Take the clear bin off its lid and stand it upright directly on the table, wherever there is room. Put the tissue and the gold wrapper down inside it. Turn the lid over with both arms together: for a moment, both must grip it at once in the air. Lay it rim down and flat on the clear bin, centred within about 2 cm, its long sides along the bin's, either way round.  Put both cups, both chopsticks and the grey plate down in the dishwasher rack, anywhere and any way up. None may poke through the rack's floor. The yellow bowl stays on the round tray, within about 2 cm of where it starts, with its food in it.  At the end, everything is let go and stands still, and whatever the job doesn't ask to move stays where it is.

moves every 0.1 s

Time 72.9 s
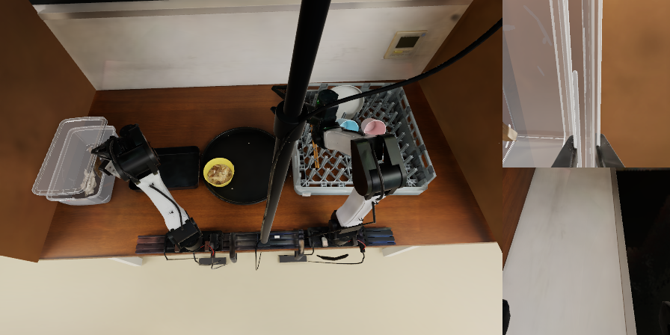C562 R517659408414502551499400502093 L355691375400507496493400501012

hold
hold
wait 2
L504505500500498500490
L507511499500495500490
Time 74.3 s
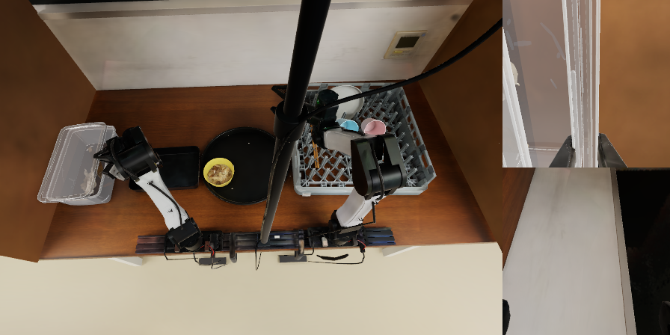C562 R517659408414502551499400502093 L355695372401507490493400501018

L504499506500502500510
L504498507
L504498507
L504499507
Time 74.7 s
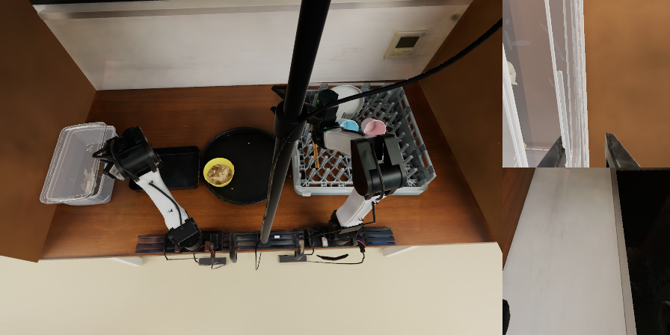C562 R517659408414502551499400502093 L355694372401507490493400500024

L512499507
L519499508
L528499507
L532497504
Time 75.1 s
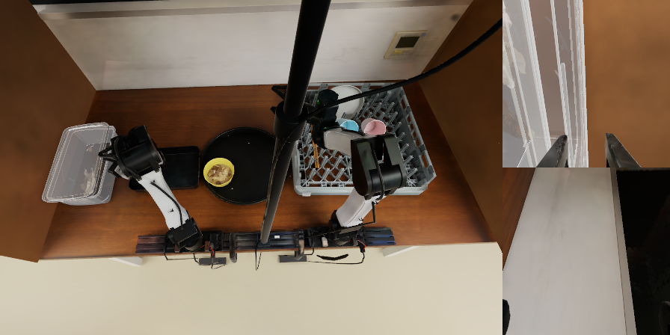C562 R517659408414502551499400502093 L361695374401508492492400503024

L542489501500502501500
L551482498501503501500
L556457490503513501536
L557438481504522501536
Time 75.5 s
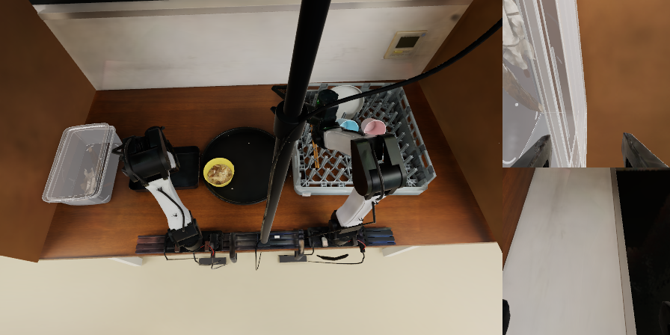C562 R517659408414502551499400502093 L378688371400509501492401507052

L542441484506521502540
L528458496505518502525
L512490507499511500521
L504504509497506499511
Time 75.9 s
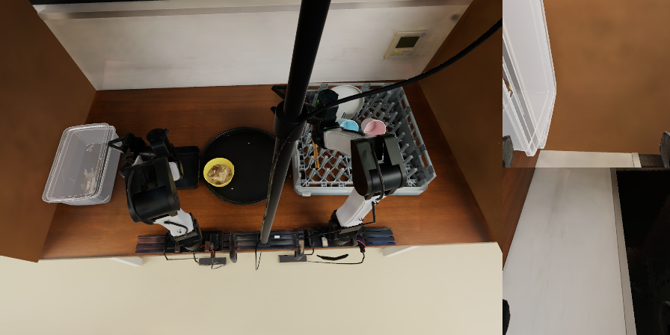C562 R517659408414502551499400502093 L386674366401506514494400501091

L501506509498504500505
L501506508498504500500
L501505508498503500500
L501505507497503499500
